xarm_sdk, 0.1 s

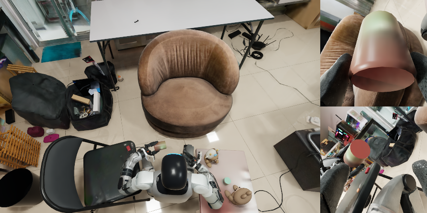R 215 -89 514, 64 76 12, 52 -31 -80, 74. L 246 94 544, 56 -81 -17, -46 -13 -88, 59. Camera -171 46 1637, 56 3 -82, 5 -100 -1
right.set_servo_cartesian([215.0, -88.8, 514.2, -81.4, -36.2, -44.9])
right.set_gripper_position(844)
left.set_servo_cartesian([246.2, 94.4, 544.4, -100.8, -26.7, -140.7])
left.set_gripper_position(678)

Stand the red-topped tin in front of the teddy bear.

right.set_servo_cartesian([226.8, -62.1, 522.0, -75.2, -32.8, -40.8])
right.set_gripper_position(850)
left.set_servo_cartesian([252.2, 65.3, 547.6, -95.4, -25.1, -147.1])
left.set_gripper_position(205)
